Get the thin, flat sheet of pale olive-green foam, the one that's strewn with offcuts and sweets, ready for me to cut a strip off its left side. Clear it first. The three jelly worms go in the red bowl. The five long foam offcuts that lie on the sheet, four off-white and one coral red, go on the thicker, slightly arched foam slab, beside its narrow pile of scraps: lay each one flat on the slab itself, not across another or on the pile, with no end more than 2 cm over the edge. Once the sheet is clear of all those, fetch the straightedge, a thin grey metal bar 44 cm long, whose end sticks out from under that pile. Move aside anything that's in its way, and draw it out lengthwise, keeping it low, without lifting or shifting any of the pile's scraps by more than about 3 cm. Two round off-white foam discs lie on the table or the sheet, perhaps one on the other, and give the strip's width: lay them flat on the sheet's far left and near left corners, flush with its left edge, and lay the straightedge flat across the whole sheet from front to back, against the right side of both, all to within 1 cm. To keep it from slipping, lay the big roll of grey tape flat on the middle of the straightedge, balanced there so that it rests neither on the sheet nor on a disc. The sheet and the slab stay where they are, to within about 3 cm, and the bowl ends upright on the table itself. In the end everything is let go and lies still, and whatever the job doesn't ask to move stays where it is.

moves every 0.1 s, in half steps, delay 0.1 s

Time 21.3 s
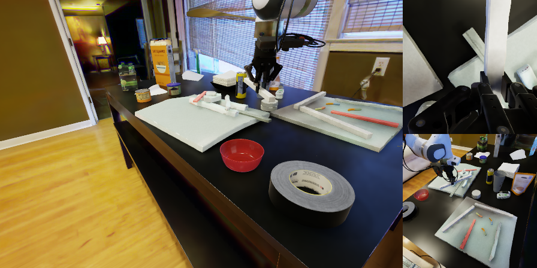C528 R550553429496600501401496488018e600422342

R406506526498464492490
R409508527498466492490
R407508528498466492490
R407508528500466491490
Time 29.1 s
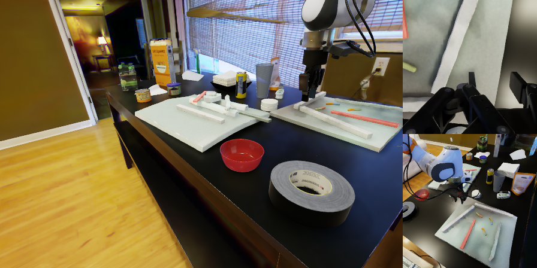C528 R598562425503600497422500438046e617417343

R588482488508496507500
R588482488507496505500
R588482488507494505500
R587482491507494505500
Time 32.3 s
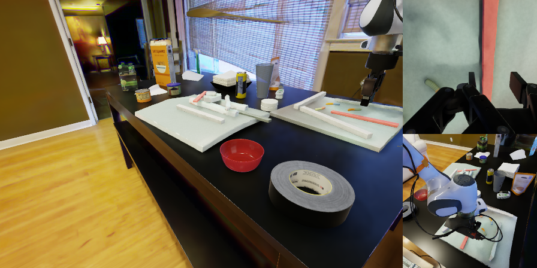C528 R646567419500600500422500437046e633417342

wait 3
R500518500
R501538502
R501556502
R501564502
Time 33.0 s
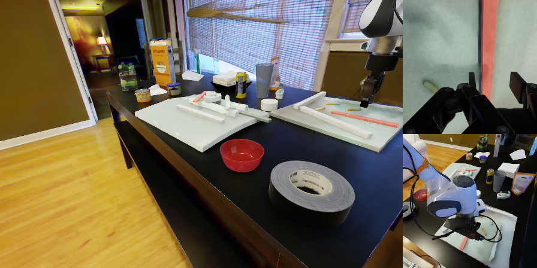C528 R646569419500600501422500437046e634417343

R502560504
R502550508
R501540511
R503532514
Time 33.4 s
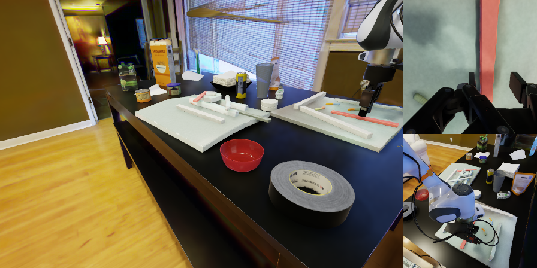C528 R646577417500600500422500437046e634421347

R503528514
R502526513
R502526513
R502526513
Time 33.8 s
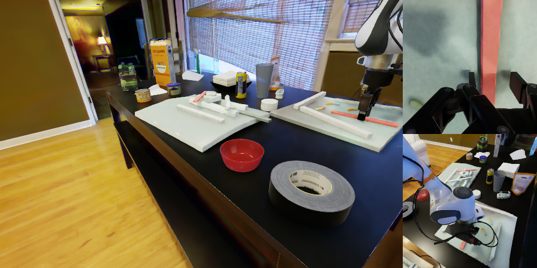C528 R646580417500600500422500437046e635424350

R502520513
R502516513
R502510513
R502508513
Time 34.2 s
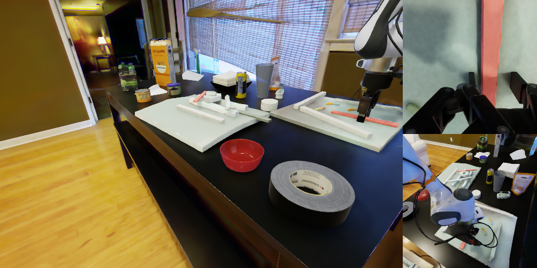C528 R646582417500600500422500437046e635425351

R502508513
R502508513
R502508513
R501510511
R501510511
R500508509
R500496509
R500482509
R500484509
R501486506
R499492498
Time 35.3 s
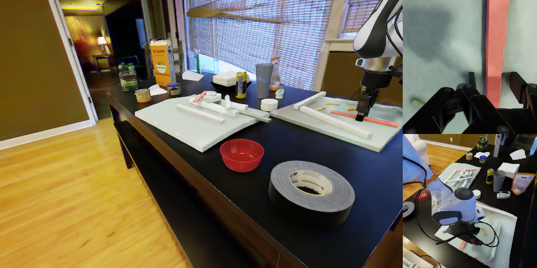C528 R646581419500600502422501437046e635425351

R499498494
R498498492496498500460
R498498492496498500460
R498498492496500500460
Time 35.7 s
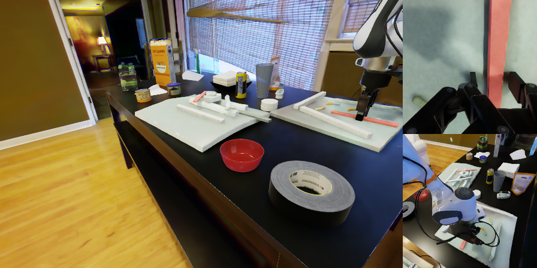C528 R646581419500600502422501437038e635425351

R498498492496500500467
R498496492496500500477
R502496495497500499486
R504496494497500499488
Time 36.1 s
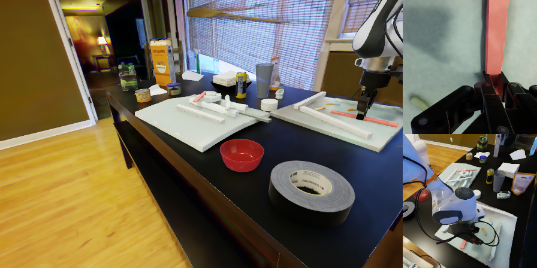C528 R646581419500600501423501437012e635425351

R504496494497500499488
R504496494497500499488
R502496495
R503496496
R503496496
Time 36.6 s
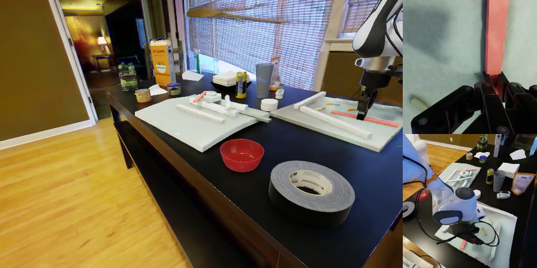C528 R646581419500600500423500437012e635425351

R501496497
R501496497
R499496498
R499496498
hold
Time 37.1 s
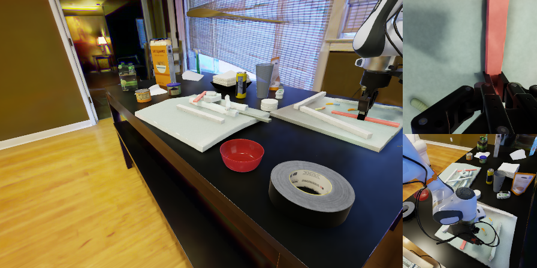C528 R646581419500600500423500437012e635425351

hold
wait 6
R498480496
R498460496
R478428495500508500490
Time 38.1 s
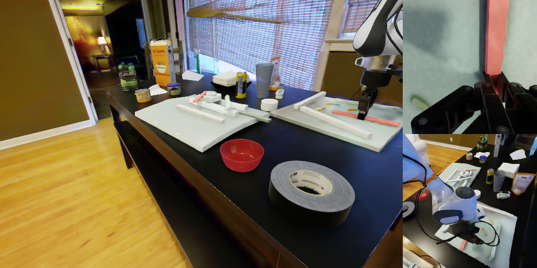C528 R646580419500600500423500436012e634424350

R454402494500516500490
R428412489500524500490
R412432483501530502490
R405456480501532502490
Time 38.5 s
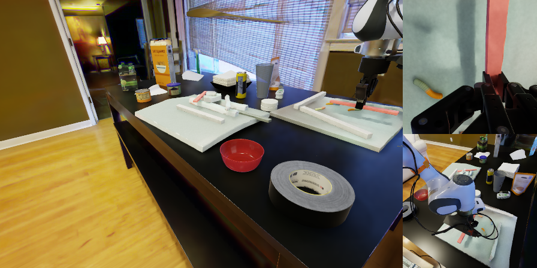C528 R640569419500600500419500442012e631418343

R407478479501534502490
R408490481501536502490
R408494485503536501490
R407496488503536501490
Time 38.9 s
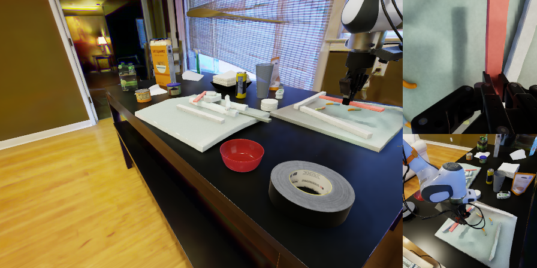C528 R625564416500600499411500455012e625414338

R407498492503536501490
R408498494505536502490
R409500496505536502490
R407500497505538502490
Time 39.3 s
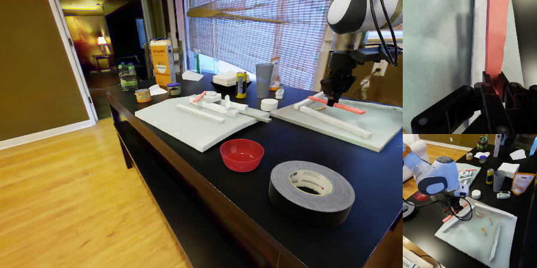C528 R610564413501600499405500470012e619413337

R407500497505538502490
R406500500508538503490
R404502500508536503490
R405502502508536503490
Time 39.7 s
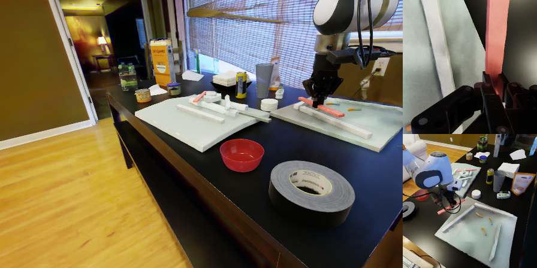C528 R596564411501600499401501486012e613413335

R403502503506536504490
R402504506506538504490
R402504510506538504490
R401508511505538502490
